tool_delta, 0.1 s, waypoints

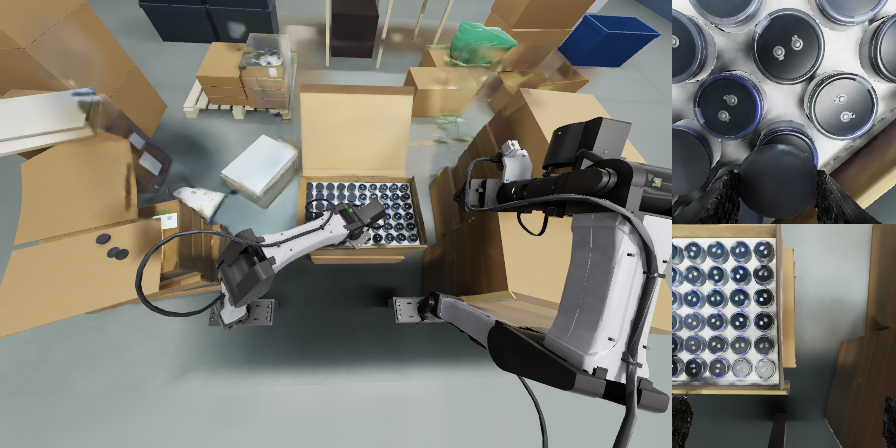R 348 418 221, -3 90 43, 100 4 1, 94. L 72 670 197, 15 98 15, 71 0 -70, 39. Camera 752, 1 94 34, 100 -1 0

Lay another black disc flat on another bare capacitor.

R500500500500500500500 L500502507500499500496
